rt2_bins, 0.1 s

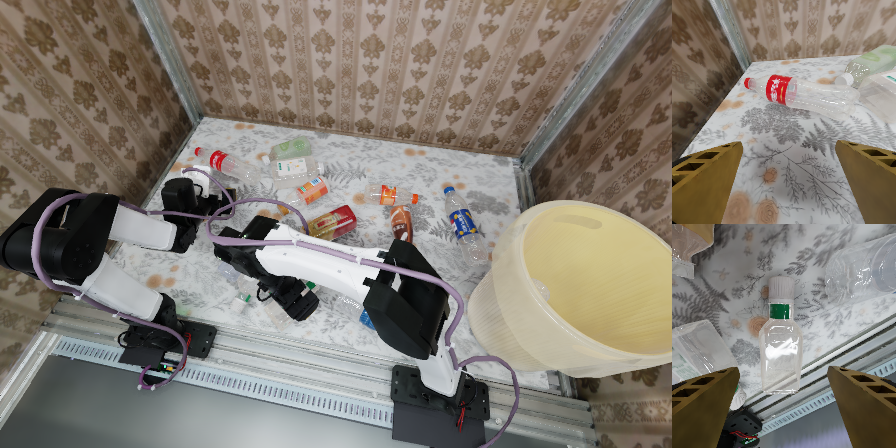R 122 42 94, 8 -10 -99, -55 -83 4, 90. L 377 348 73, 88 19 -43, 17 -98 -10, 94. Camera -92 -100 751, 53 10 -84, 19 -98 0

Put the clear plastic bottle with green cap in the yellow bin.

0 128 128 117 128 128 128 10 128 128 128 128 128 128 0
